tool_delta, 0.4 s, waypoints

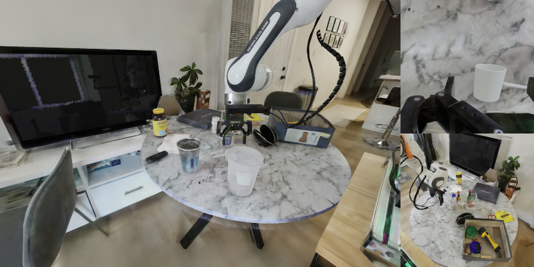R 149 346 607, 3 97 -22, -100 1 -8, 88. Camera 430, 0 43 90, 100 0 0

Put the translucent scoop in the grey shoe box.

R498506503499499504499
